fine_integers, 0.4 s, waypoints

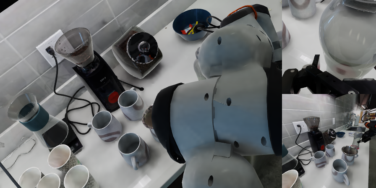R 616 165 88, 8 83 -56, 100 -10 -1, 88. Camera -1 -1 846, 54 39 -75, 23 -92 -31
61640,16513,8807,-17244,-15564,-9125,8799

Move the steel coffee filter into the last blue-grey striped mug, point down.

61615,16543,9222,-17252,-15564,-9199,8798
